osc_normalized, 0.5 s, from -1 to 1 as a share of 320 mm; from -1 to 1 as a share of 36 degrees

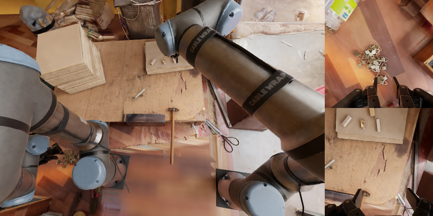R 541 -19 252, 0 0 -100, 32 -95 0, 87. L 31 622 24, 0 0 -100, 77 -64 1, 34. Camera 81 -4 767, 36 11 -93, 13 -99 -7

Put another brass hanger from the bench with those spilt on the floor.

[0.000, 0.000, 0.000, 0.000, 0.000, 0.000, -1.00, 0.328, -0.300, 0.004, 0.001, 0.000, 0.082, 0.25]
